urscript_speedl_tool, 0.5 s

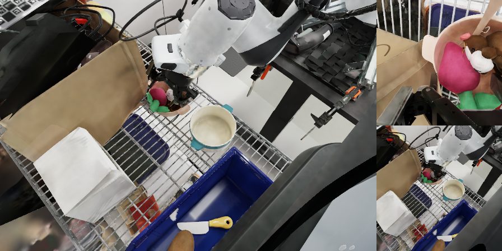R -74 543 376, -44 89 10, 72 42 -55, 70. Camera 611, 0 89 45, 100 0 0

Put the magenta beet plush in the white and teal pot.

speedl(in_tool([0.000, 0.000, 0.018, -0.01, 0.00, 0.00]), a=5)
rq_move(52)
